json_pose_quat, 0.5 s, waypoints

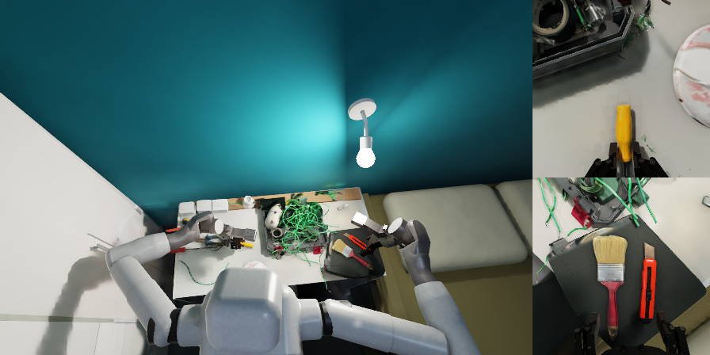R 257 -469 161, 6 18 -98, 77 -64 -7, 69. L 325 59 20, -10 -40 -91, -97 23 0, 16. Camera 8 -46 1265, 47 -2 -88, -4 -100 0
{"right": {"position": [0.257, -0.469, 0.161], "rotation": [0.068, -0.903, -0.419, -0.067], "gripper": 0.069}, "left": {"position": [0.325, 0.059, 0.020], "rotation": [0.164, 0.607, -0.767, 0.128], "gripper": 0.016}}

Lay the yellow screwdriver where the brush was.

{"right": {"rotation": [0.068, -0.903, -0.419, -0.066], "gripper": 0.070}, "left": {"position": [0.319, 0.036, 0.062], "rotation": [0.175, 0.595, -0.773, 0.135], "gripper": 0.000}}
